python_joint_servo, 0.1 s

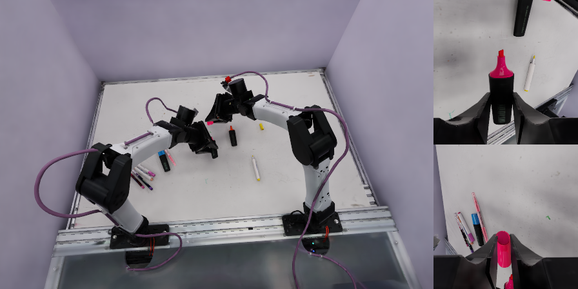R joints 28 119 86 -9 -27 43, 419 33 104, 36 71 -61, 11 -68 -73, 15. L joints -31 96 61 -20 19 -52, 294 31 92, 28 -55 -79, 17 -78 60, 26. Camera -137 27 889, 48 -2 -87, -7 -100 -2
right.servo_j([0.493, 2.081, 1.502, -0.151, -0.469, 0.752])
right.gripper.move(0.015)
left.servo_j([-0.536, 1.683, 1.064, -0.354, 0.334, -0.906])
left.gripper.move(0.026)

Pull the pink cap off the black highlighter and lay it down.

right.servo_j([0.457, 2.091, 1.559, -0.016, -0.367, 0.755])
right.gripper.move(0.000)
left.servo_j([-0.570, 1.683, 1.036, -0.467, 0.446, -0.906])
left.gripper.move(0.000)
